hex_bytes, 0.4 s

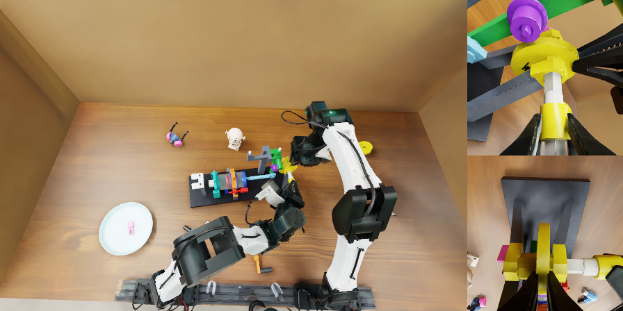R 205 738 383, -29 96 -2, 13 2 -99, 9. L 197 767 313, 33 20 92, 42 -91 4, 21. Camera 895, 0 87 49, 100 0 0

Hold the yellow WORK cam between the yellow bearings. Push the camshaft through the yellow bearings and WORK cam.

8048007FE8058087FFFFF82F7F484B800800800E7C
